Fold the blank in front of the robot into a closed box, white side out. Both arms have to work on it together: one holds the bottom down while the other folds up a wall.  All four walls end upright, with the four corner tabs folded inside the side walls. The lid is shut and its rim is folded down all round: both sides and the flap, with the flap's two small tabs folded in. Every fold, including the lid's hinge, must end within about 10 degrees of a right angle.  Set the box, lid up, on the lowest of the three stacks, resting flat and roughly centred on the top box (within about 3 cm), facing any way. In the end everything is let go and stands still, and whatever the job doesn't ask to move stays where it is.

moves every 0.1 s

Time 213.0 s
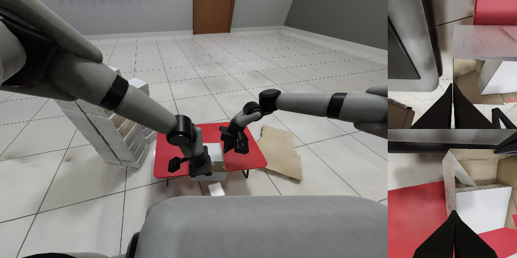C545 R531619332474593474403474505000e599536293 L513621310535594499498501600001e448509291

hold
R502501500
hold
hold
R501494501500500499540
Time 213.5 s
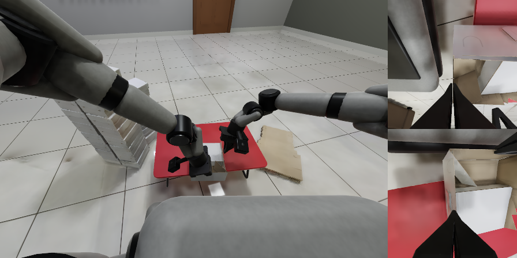C545 R531619332475593474403475505004e598536294 L513621310535594499498501600001e448509291

R501488502500500499540
R500485504500500500540
R496492505501499499531
R491500506502499497518
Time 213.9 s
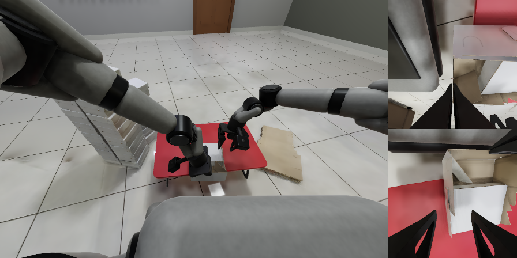C545 R530616333476593474403476504054e598535294 L513621310535594499498501600001e448509291

R486502507503499497509
R485502507504499497500
R492501505503500498500
R496504502
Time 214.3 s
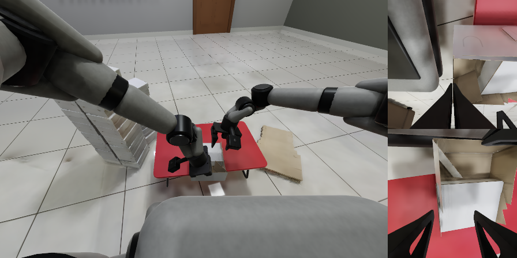C545 R526617335478595477402478503059e595536296 L513621310535594499498501600001e448509291

R500509500
R499511498
R498509497
R499508498
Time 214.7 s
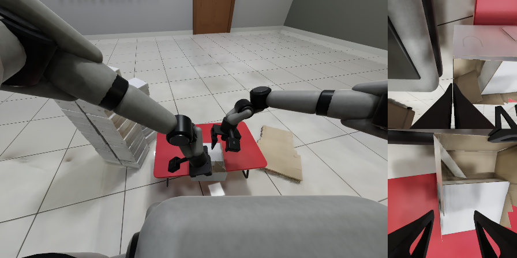C545 R526619336479595478402479502059e595537297 L513621310535594499498501600001e448509291

R499508499
R499509498
R499508499
R499508498
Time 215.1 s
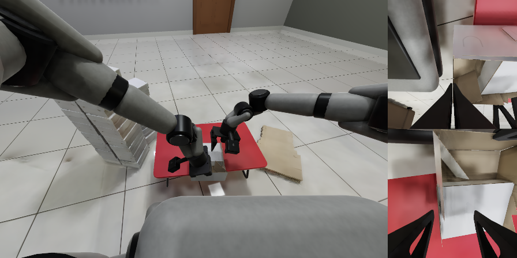C545 R526622335479595478402479502059e595539297 L513621310535594499498501600001e448509291

R499506499
R500506499
R500506499
R500506499
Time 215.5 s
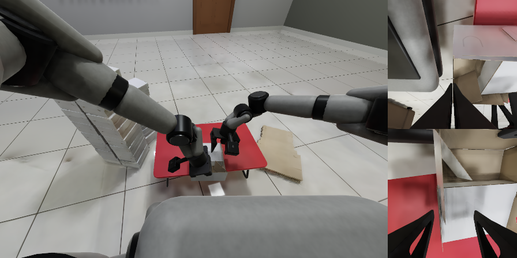C545 R526624335479595478402479502059e595540297 L513621310535594499498501600001e448509291

R499506499
R499505500
R497503500
R496501500
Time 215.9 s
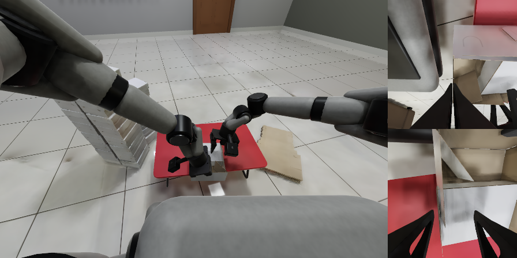C545 R526625335479595478402479502059e594541297 L513621310535594499498501600001e448509291

R495501500
R496501499
R496501499
R495501499
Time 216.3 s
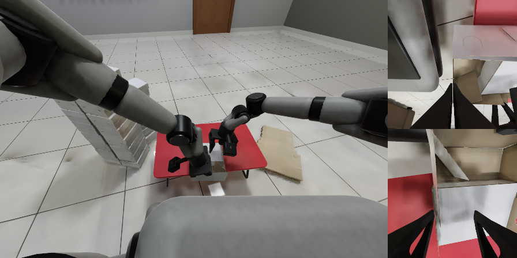C545 R524625335479595479402479502059e594541298 L513621310535594499498501600001e448509291

R495501498
R496501498
R498501498
R499501498
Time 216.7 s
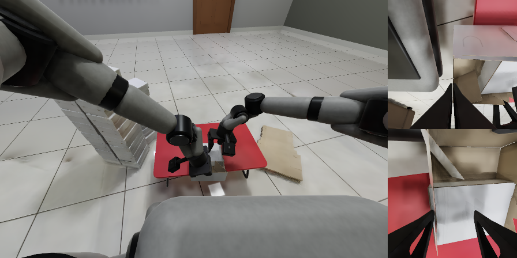C545 R523625336479595479402479502059e593541298 L513621310535594499498501600001e448509291

R499501498e501505499
R499501498e501505499
hold
R499498500
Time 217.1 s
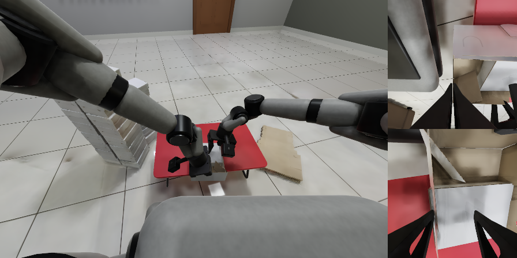C545 R523626335479595478402479502059e593543298 L513621310535594499498501600001e448509291

R500498500
hold
hold
R501498501
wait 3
R503498499499500500507
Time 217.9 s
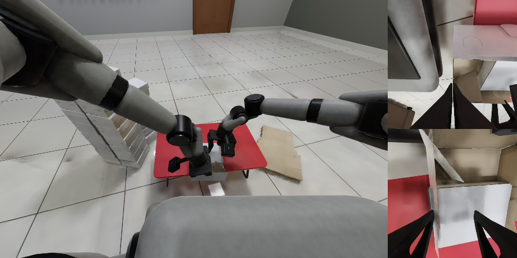C545 R523626335479595478402479502060e594542298 L513621310535594499498501600001e448509291

R505497497498500501507
R506496497497500501500
R507496497497500501500
R504497498
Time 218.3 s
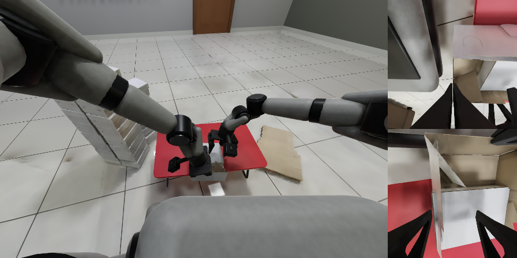C545 R524625333478594475403478502065e594542297 L513621310535594499498501600001e448509291

R504501500
R502503501
R501504501
R501505500
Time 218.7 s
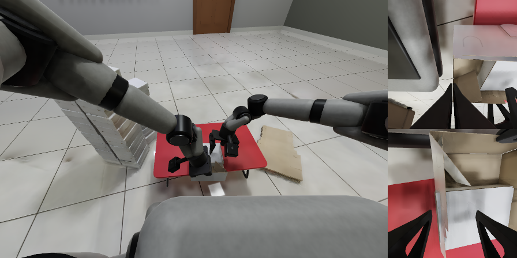C545 R525626333478594475402478503065e595542297 L513621310535594499498501600001e448509291

R501504500
R500504500
R499504500
R498503500
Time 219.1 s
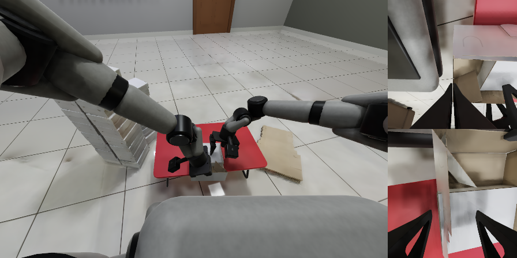C545 R526627333479594475402479503065e595543297 L513621310535594499498501600001e448509291

R498501501
R498500501
hold
hold
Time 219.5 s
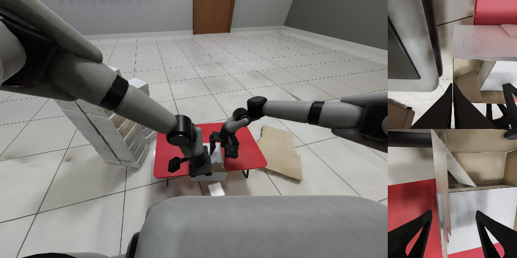C545 R526628333478594475402479503065e594544297 L513621310535594499498501600001e448509291

R497500500
R495500500
R495500499
R495500500
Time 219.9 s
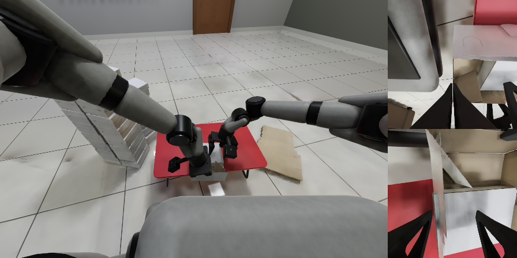C545 R524628333478594475403478503065e594544297 L513621310535594499498501600001e448509291

R496500500
R497500499
R498500499
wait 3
R498499499
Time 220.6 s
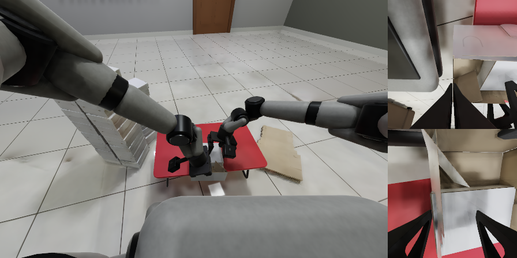C545 R524628334478594475403478503065e594544298 L513621310535594499498501600001e448509291

hold
hold
R499500500
R499501500
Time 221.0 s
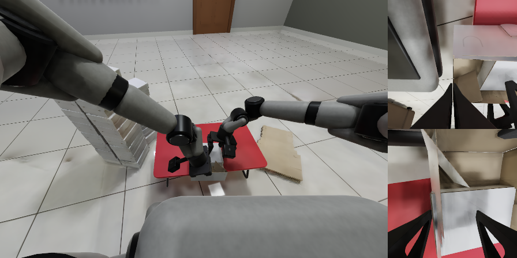C545 R524628334478594475402478503066e593544298 L513621310535594499498501600001e448509291

R498501500
R497501499
R496500499
R495500499
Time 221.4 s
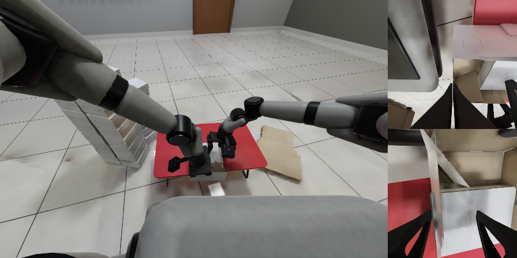C545 R523628334479594475402479503066e593544298 L512621310535594500498501600001e448509291

R496500499
R497500499
R497499498
R497499498
R497500499
R498500499
R497499498
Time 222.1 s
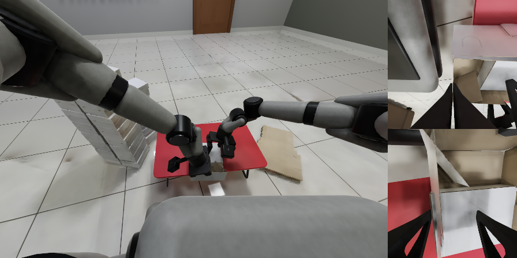C545 R523628334479595475402479503066e593545298 L512622310535594500498501600001e448509291

R498499499
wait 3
R498499499
R498499499
R498497499498500500500
R498495499
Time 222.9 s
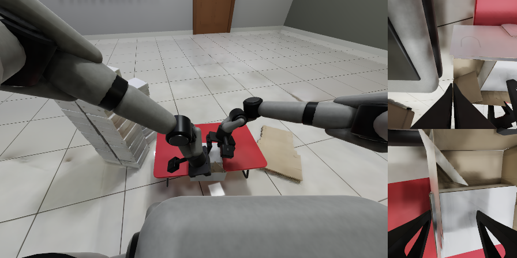C545 R523629334478594474402479504066e592545298 L512622310534594499498501600001e448509291

R499492500497500500500
R499490500496499500500
R499489501496499500500
R499489502
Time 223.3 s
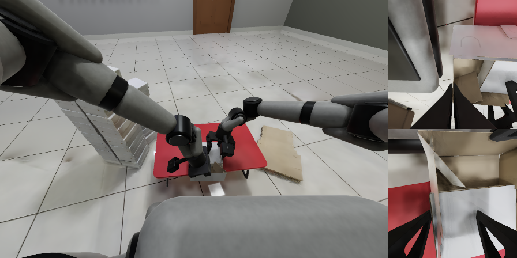C545 R523628333478592468402479506066e591545299 L512622310534594499498502600001e448509291

R499488503498499500500
R499487504497499500500
R499489504
R499491504
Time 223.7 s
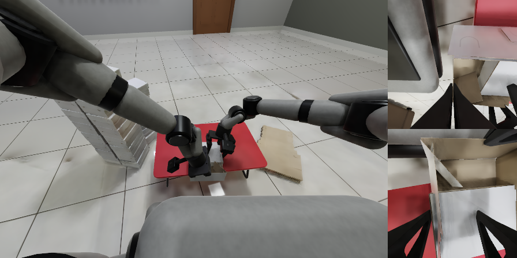C545 R523626333479591465402480507066e590545300 L512622310534594499498502600001e448509291

R499492504
R499492504
R499492504
R499494504
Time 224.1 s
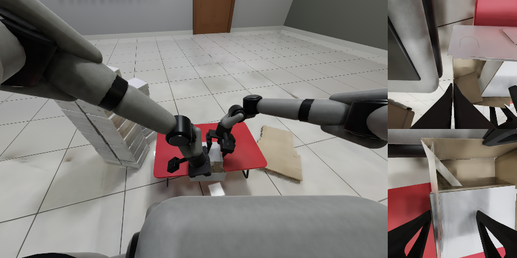C545 R522625333479591465402480506066e590544300 L512622310534594499498502600001e448509291

R499495503
R499497501
R500498500
hold
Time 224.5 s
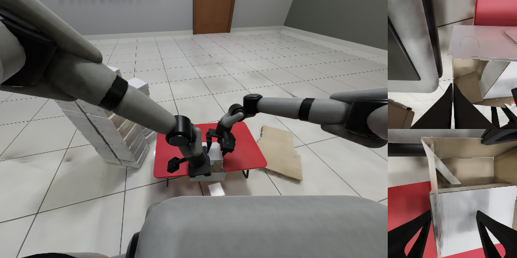C545 R522625334479591465402480506066e590544300 L512622310534594499498502600001e448509291

hold
R499499500
R498499500
R498496501498500500500
R498492502497500500500
R497489503496500501500
R497488505495500501500
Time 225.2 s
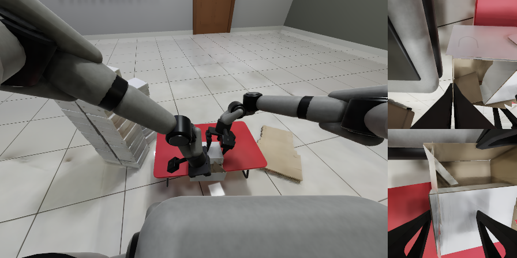C545 R522622334479590461402480506067e588543301 L512622310534594499498502600001e448509291

R497487507494501500500
R498487507494501500500
R497488508495500500500
R498488508495500500500
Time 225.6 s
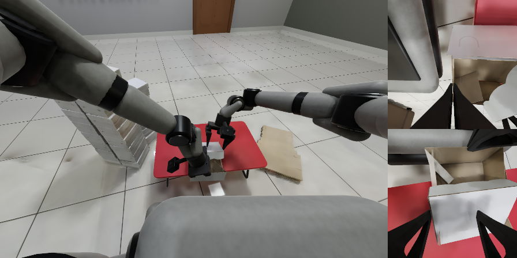C545 R522617337479586454402481508067e584543304 L512622310534594499498502600001e448509291

R498489509494500500500
R498490510494501501500
R497491510494501501500e475493510
R498493509494500500500e472493510
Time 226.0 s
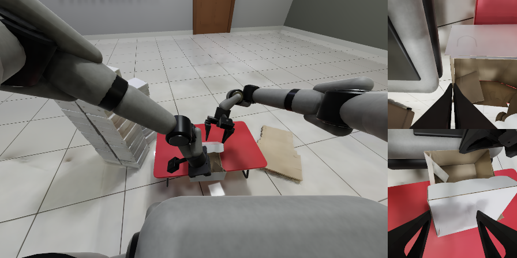C545 R521613341477582447403480511067e577542307 L512622310534594499498502600002e448509291

R499495507497499498500
R500498502
hold
R502501500
